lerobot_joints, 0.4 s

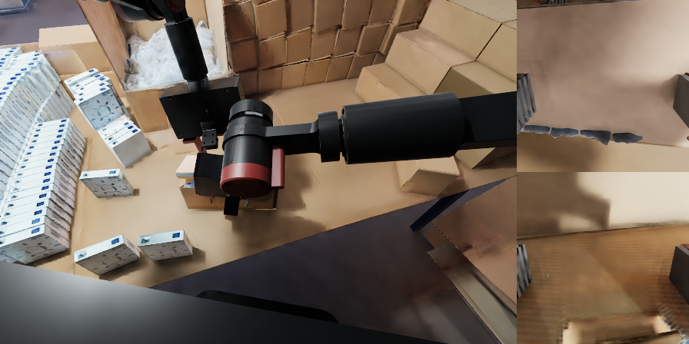R joints 16 121 -13 -67 -81 -65 90, 380 113 67, 18 21 -96, -15 97 18, 70. L joints -55 94 74 -84 -9 -67 -20, 441 138 137, -16 -20 -97, -15 97 -18, 69. Torso joints 430. Base. Head 10 52. Camera 105 9 539, 61 9 -79, 16 -99 1
{"right_j1.pos": 15.6, "right_j2.pos": 120.6, "right_j3.pos": -13.3, "right_j4.pos": -67.3, "right_j5.pos": -81.2, "right_j6.pos": -65.2, "right_j7.pos": 90.2, "right_grip.pos": 100, "left_j1.pos": -54.9, "left_j2.pos": 94.4, "left_j3.pos": 73.9, "left_j4.pos": -84.5, "left_j5.pos": -8.9, "left_j6.pos": -66.5, "left_j7.pos": -19.8, "left_grip.pos": 99, "t1.pos": 429.5, "forward.pos": 0.0, "left.pos": 0.0, "turn_left.pos": 0.0, "pan.pos": 9.9, "tilt.pos": 52.0}

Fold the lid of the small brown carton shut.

{"right_j1.pos": 15.6, "right_j2.pos": 120.6, "right_j3.pos": -13.3, "right_j4.pos": -67.3, "right_j5.pos": -81.2, "right_j6.pos": -65.2, "right_j7.pos": 90.2, "right_grip.pos": 99, "left_j1.pos": -53.6, "left_j2.pos": 94.6, "left_j3.pos": 73.9, "left_j4.pos": -83.6, "left_j5.pos": -9.2, "left_j6.pos": -67.1, "left_j7.pos": -19.8, "left_grip.pos": 100, "t1.pos": 429.5, "forward.pos": 0.0, "left.pos": 0.0, "turn_left.pos": 0.0, "pan.pos": 9.9, "tilt.pos": 51.9}
